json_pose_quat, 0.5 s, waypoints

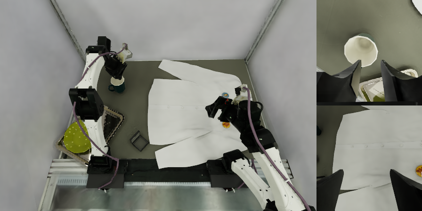R 216 -228 245, 86 25 -44, 7 -92 -39, 87. L 473 271 183, 36 -30 -88, -74 -67 -8, 37. Camera -176 13 949, 50 3 -86, 1 -100 -3
{"right": {"position": [0.216, -0.228, 0.245], "rotation": [0.190, -0.845, 0.070, -0.495], "gripper": 0.087}, "left": {"position": [0.473, 0.271, 0.183], "rotation": [0.062, 0.883, -0.402, 0.233], "gripper": 0.037}}

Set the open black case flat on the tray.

{"right": {"position": [0.216, -0.228, 0.246]}, "left": {"position": [0.404, 0.241, 0.209], "rotation": [0.048, 0.786, -0.596, 0.159], "gripper": 0.057}}
